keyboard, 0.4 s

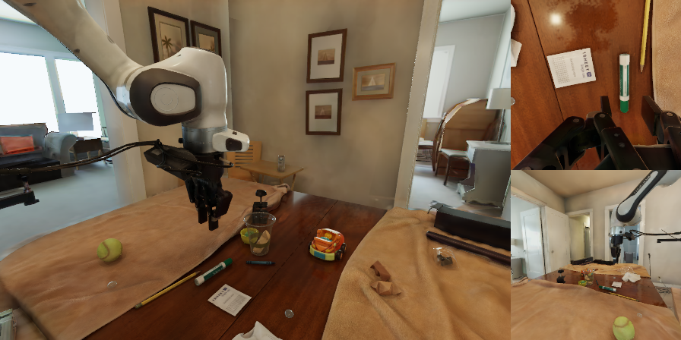R -108 259 506, -4 100 7, -72 -8 68, 36. Camera 445, 0 27 96, 100 1 0

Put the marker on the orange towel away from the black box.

> a2 f39 w22 k1 q1 l1
